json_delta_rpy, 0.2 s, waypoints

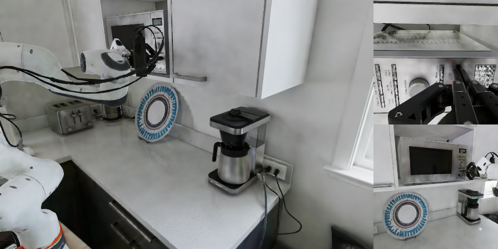R 607 10 598, 99 -12 -1, -1 0 -100, 0. Camera -168 -722 684, 75 56 -36, 60 -80 -1

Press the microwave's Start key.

{"arm": {"position": {"x": 7.9, "y": -2.4, "z": -3.0}, "rotation": {"roll": 0.2, "pitch": 0.0, "yaw": -0.4}}}
